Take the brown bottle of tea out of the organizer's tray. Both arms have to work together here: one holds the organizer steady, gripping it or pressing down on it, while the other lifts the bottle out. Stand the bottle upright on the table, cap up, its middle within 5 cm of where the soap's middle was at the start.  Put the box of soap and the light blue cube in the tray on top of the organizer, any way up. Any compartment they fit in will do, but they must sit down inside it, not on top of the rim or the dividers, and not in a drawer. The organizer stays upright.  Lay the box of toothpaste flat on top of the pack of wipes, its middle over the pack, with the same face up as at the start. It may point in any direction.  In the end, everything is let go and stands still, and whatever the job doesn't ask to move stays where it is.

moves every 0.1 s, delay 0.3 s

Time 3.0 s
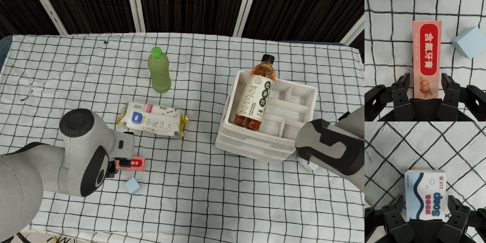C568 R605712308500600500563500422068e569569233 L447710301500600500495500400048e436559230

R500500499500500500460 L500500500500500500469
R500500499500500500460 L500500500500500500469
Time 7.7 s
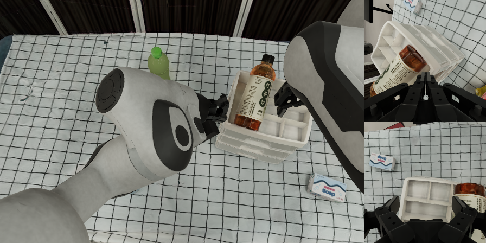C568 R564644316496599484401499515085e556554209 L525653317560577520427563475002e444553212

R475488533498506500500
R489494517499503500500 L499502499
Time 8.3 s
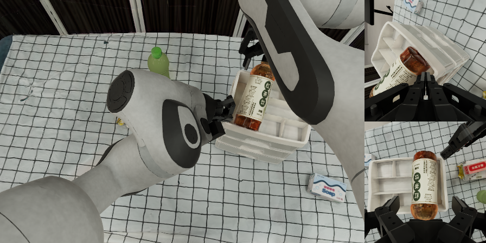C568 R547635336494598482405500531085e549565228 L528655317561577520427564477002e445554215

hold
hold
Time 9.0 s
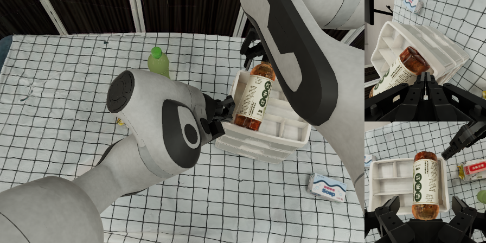C568 R547636336494598482405500532085e550564228 L528655317561577520427564477002e445554215

R498533493 L501502500
R498526494 L501504500
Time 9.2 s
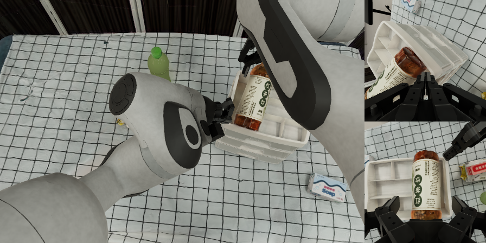C568 R547643334494598482405500532085e549564227 L528659317561577520427564476002e445554217

R499512498500500500460 L501505500
R499503500500500500460 L501505500
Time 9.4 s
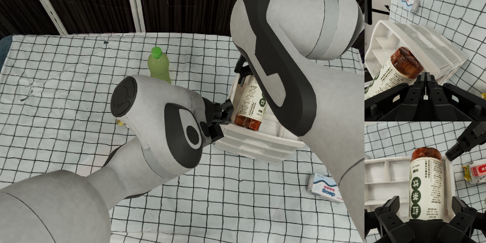C568 R547652333494598482405500532085e549564227 L528660318561577520427564477002e445555218

R499498501500500500460 L501505500
R499499499500500500460 L501505500
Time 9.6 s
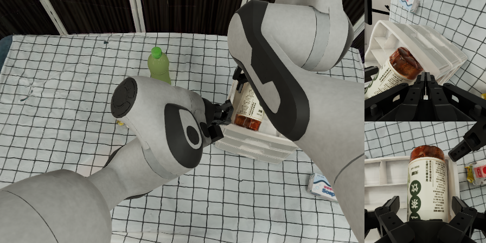C568 R546657332494598482405500532083e549564227 L528660317561577520427564477002e445555218

R500501499500500500460 L501505500
R500501499500500500460e495501500 L501505500
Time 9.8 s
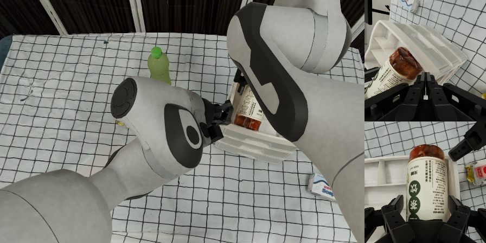C568 R546657332494598482405500532068e549564227 L528660318561577520427564477002e445555218

R500501499499500500460 L501505500
R500501499499500500460 L501505500
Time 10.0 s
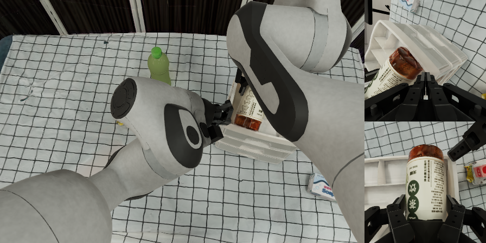C568 R546656332494598482405500532062e549564227 L528660318561577520427564477002e445555218

L501505500
L501505500
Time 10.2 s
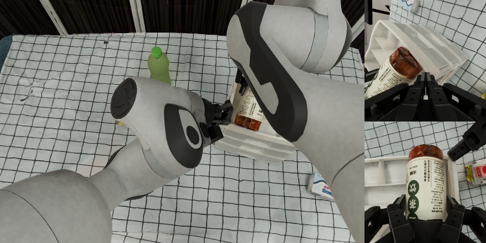C568 R546656332494598482405500532061e548564227 L528660318561577520427564477002e445555218

L501505500
L501505500
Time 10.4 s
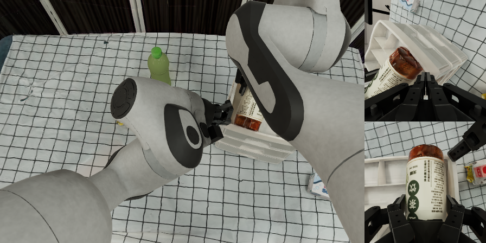C568 R546656332494598482405500532061e548564227 L528660318561577520427564477002e445555218

L501505500
L501505500
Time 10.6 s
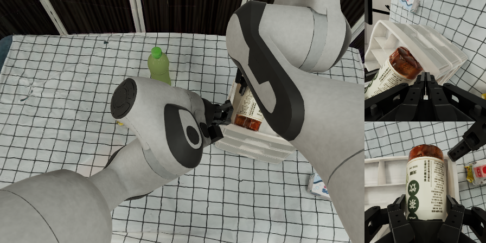C568 R546656332494598482405500532061e548564227 L528660318561577520427564477002e445555218

L501505500
R500486499 L501505500
R500472499 L501506500
R505456498501497500490 L501506500
R508447498504494500490 L501506500
R524456492508486501490 L501506500
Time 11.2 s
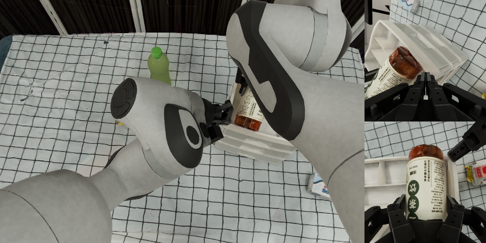C568 R546656332494598482405500532061e548564227 L528660318561577520427564477002e445555218

R536466487511479503490 L501506500
R544479484513477503490 L501506500
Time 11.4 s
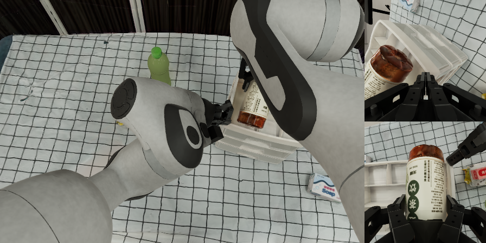C568 R547647331495598482404500529061e549562224 L528660318561577520427564477002e445555218

R543483484514476503490 L501506500
R538489485515476503490 L501506500
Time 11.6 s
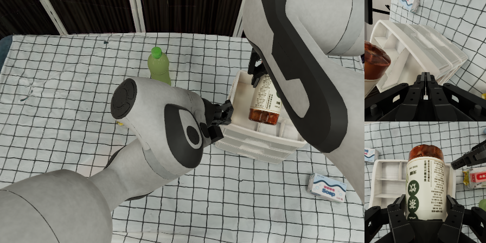C568 R552639329495599486401498517061e551559219 L528660318561577520427564477002e445555218

R538491486516477504490 L501506500
R540496486517478505490 L501498500
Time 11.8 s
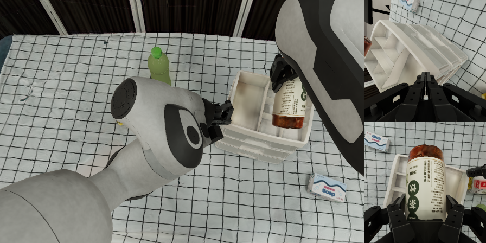C568 R562635325494600494400494499061e555555211 L528660318561577520427564477002e445555218

R539499487518479506490 L501490500
R537507488519480507490 L488486495499500501499
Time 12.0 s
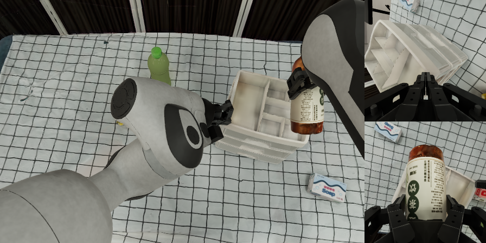C568 R570634322492600503402493480061e559552203 L528660318561577520427564477002e445555218

R535511489520482509490 L475485489499499502499
R532521490522485511490 L457501479497496508514
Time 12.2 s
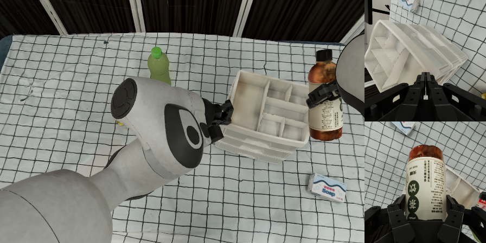C568 R579635319487598512407493463061e562551196 L528660318561577520427564477002e445555218

R529526493522487512490 L452513473496493512509
R517517498515493507490 L472512481497496508507
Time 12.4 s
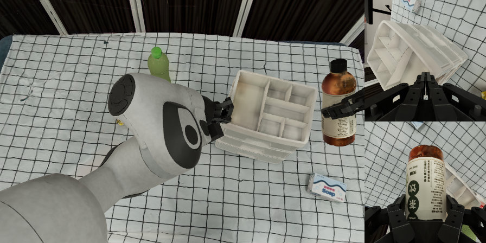C568 R586638315480595522414493449061e564550191 L525657317560577520427564476002e444553215

R512520503514496508490 L472513483498495508508
R505511507511498506490 L485508492498497505510
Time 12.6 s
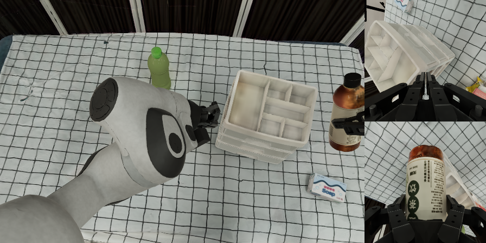C568 R593644312469589532421494439061e566550189 L516658312555581520424558472008e443551208

R513528500514498510490 L469517482498495510506
R513516501511498507490 L482507489498497506500
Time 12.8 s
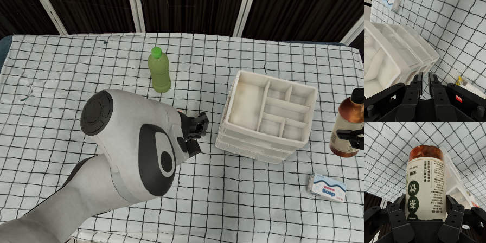C568 R596649311462584538424496435061e567550191 L510660308549585521421553468012e442550203

R513528503515498510490 L469516482497495510510
R514541502516498510490 L464521478496493512510
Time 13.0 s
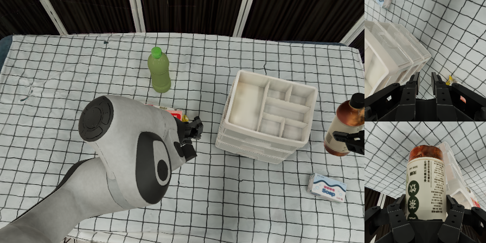C568 R597655310457579544426496433061e567551195 L505663306544588520420548465021e442550202

R513557502515498510490 L452529470496491516517
R514560502511498507490 L453527471496491516510
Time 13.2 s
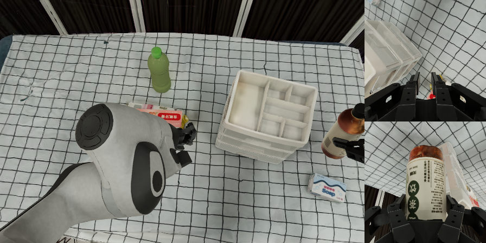C568 R600661309451572549427497432061e567552201 L500666303538590520418543462022e441550199

R505539509507499504490 L455526474496492516517
R503528510504500502490 L454527475496492516509
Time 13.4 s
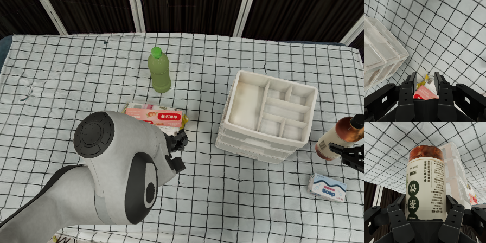C568 R600667309446565554428498430061e567555209 L495670300531593519417536457030e441550197

R504510506 L456531475496492515517
R503497506 L459532476497492514509
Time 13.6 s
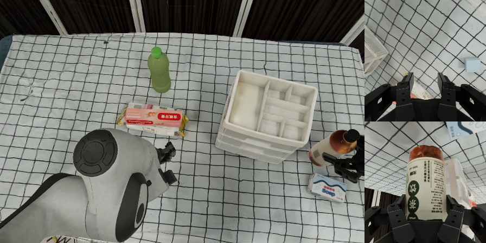C568 R603686307441557557430499429061e569564226 L482677292516597517417523450041e442549193

R503489506 L471532487498495509510
R503490504 L483531495499497505500
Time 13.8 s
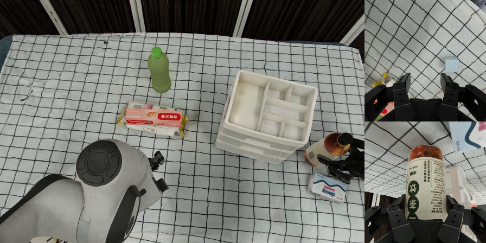C568 R603692308441557557430499429061e571568231 L473683286504599514418512444051e443550192

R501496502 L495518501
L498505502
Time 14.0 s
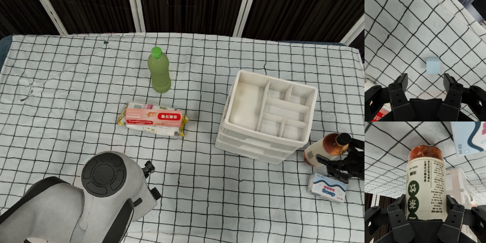C568 R604692309441556558430499429061e571569232 L465690281495599512420503440059e444550194

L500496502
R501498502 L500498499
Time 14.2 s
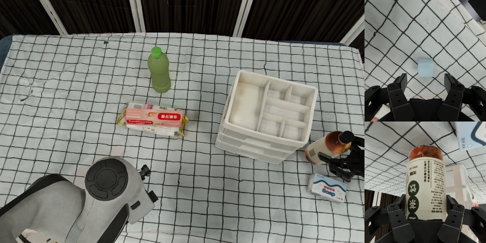C568 R604690309441555559429500429061e571568231 L462696280492599511421501438061e443550199

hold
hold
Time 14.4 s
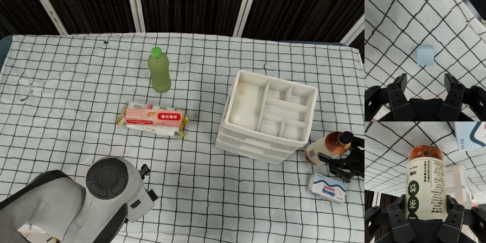C568 R604691309441555558430500429061e571568231 L462696281492599511421501438061e442550202

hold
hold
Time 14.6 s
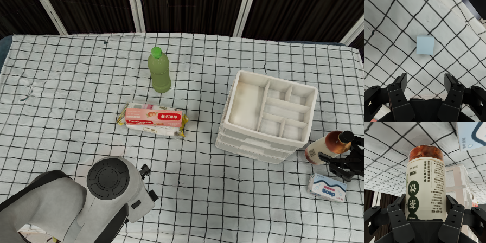C568 R604690309441555559430500429061e571568231 L462696281492599511421500438061e443550201

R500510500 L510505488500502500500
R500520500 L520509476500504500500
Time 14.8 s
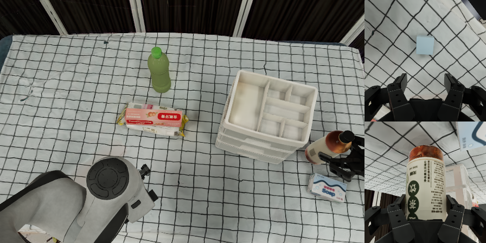C568 R604690309441555559430500429061e571568231 L462696281492599511421500438061e443550201

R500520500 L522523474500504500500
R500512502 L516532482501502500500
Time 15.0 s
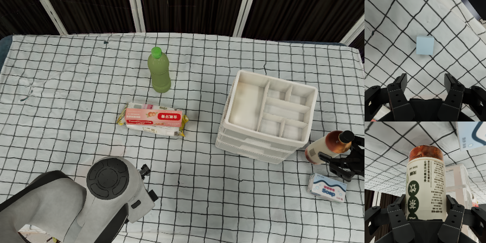C568 R604691309441555559430500429061e571569232 L463696280492599511421500439061e443550201

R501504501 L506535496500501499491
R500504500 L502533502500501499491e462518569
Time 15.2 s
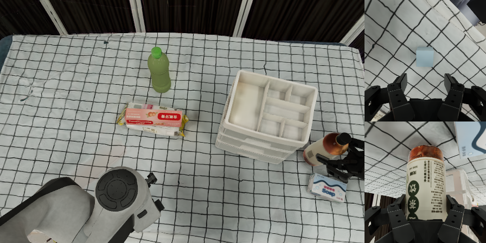C568 R604695309441555558430499429061e571570233 L467699275492599511419500441061e443550202

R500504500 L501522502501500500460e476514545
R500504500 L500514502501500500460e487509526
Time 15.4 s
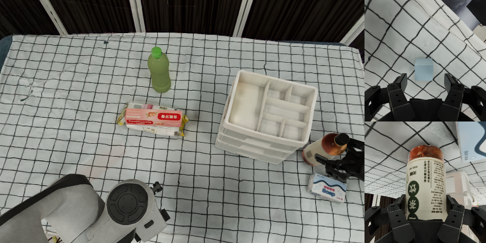C568 R604696309440555559430500429061e571571235 L469704272491599511418499442060e441551208

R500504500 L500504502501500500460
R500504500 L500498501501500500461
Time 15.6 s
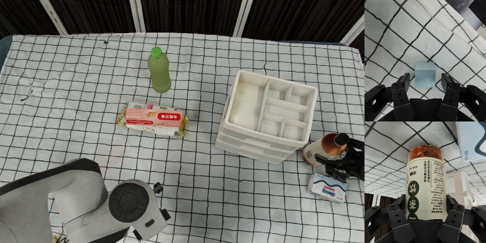C568 R604696309441555559430500429061e571571235 L470709272492599510418500443051e435554218

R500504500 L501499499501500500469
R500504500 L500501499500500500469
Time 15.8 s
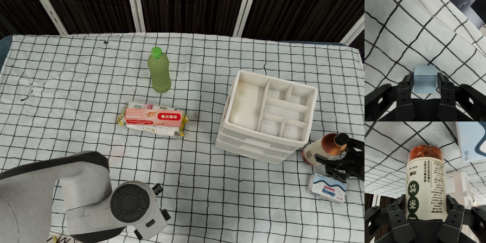C568 R604696309441555559430500429061e572571235 L469712272492599511418500443035e432556223

R500504500 L500501500500500500469
R500504500 L500500500
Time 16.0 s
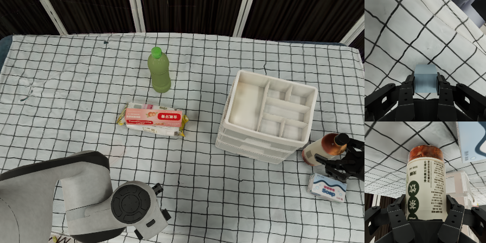C568 R604696309440555559430500429061e572571235 L470711272492599511418500443030e433555223

R500504500 L500500500
R500504500
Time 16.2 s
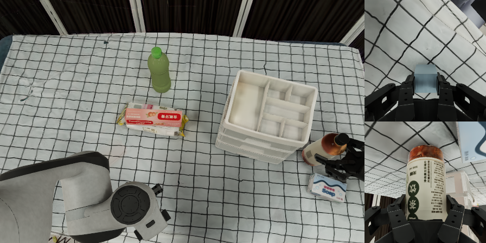C568 R604696309440555559430500429061e572571235 L470711272492599512418500443030e433555223

R500504500
R500504500
R500504500
R500504500
R500504500
R501504500500500499524 L500483501
R501504499500500499524 L500465501
R501503499500501499524 L506444502500502501490e551481394
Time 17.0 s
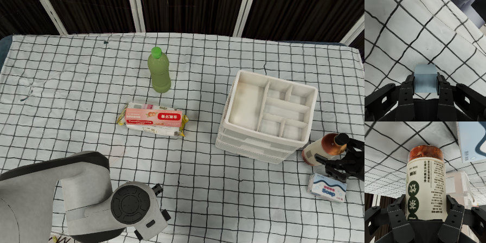C568 R604696309440555559430500429061e572571235 L470711272492599511418500443030e433555223

R501501498500500500518 L514432501500504501490e540489385
R511490488500500500510 L533422507499509499490e525496396
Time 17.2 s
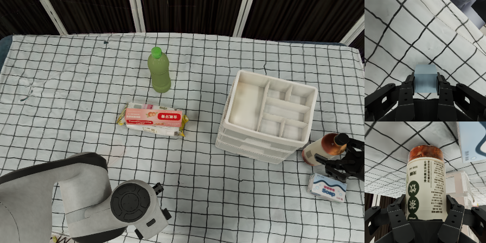C568 R604696310441555559430500429064e572572235 L470708273493599511418500443030e435554219

R520480477 L549413511500513497490e512499408
R521470457497498497500 L567418511499516495490e502501439
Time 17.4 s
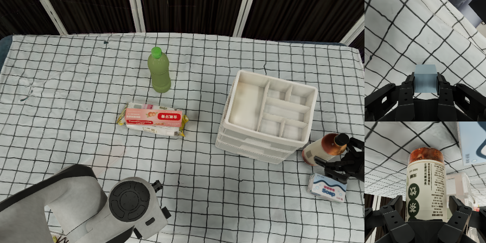C568 R604697310441555559429500429080e572572235 L470702274490599512418499443030e441551207

R512470445495496493500 L567438511497515497490e497501480
R487483441491494487500 L548469521497513500490
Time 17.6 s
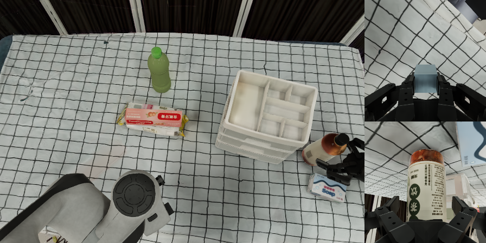C568 R607695307442556559429501429085e572570233 L473691277489599513415498447030e445550193

R470495442488492483500 L544476529498513500490
R462504446484490479500 L551472526500513501490
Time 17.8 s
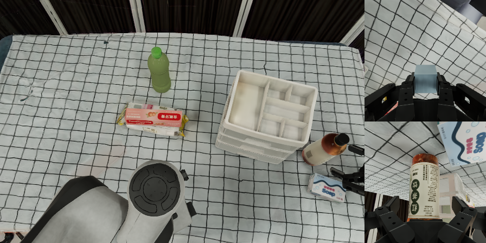C568 R612689298442559557430502428085e573565226 L489673278494599515409501458030e446551181

R468503450484489476500 L554470525500513502490
R489500470484488475500 L553478530499513501490
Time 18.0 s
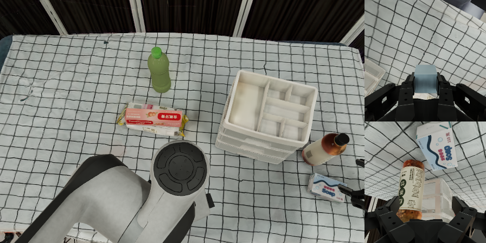C568 R609686286447568550434504425085e571558214 L499668283497599513405501468030e446550186

R504501486483488474500 L552481533499513500490
R531504513481489473500 L552483534500512501490
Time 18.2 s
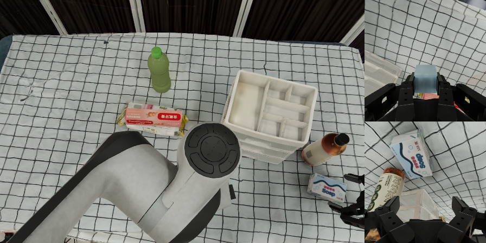C568 R602687276455581538441505419085e570552197 L510661288497599514402501478030e446550193

R545506528481489473500 L553483533500512501490
R540517526486492482500 L554486536500512501490
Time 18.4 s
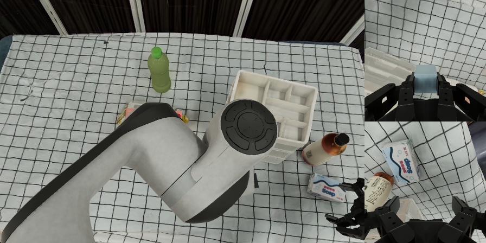C568 R600687270469591526450507414085e571550186 L521656295499599514401501488030e446551204

R524526515491496490500 L553488539500512501490
R508518501497498497500 L552490540500513502490
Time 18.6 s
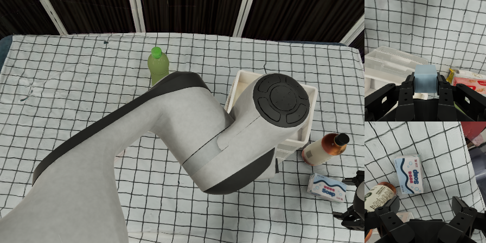C568 R607688274486598512459505409085e568551192 L532653301501599514400501498030e446555217

R503505500 L553491538500513501490
R498496499 L543493534500510501490
